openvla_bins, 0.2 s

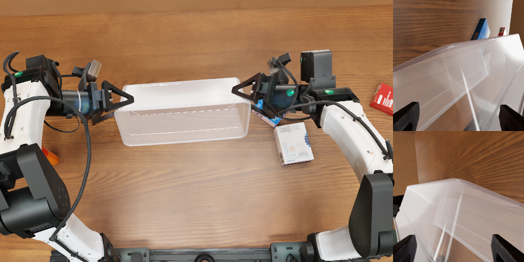R 111 -83 805, -83 -8 55, 51 30 81, 67. L -177 -63 802, 83 -2 56, 53 -31 -79, 69. Camera 907, 0 -33 -94

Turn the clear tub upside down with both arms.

128 129 128 151 126 114 176 128 130 127 151 130 142 176
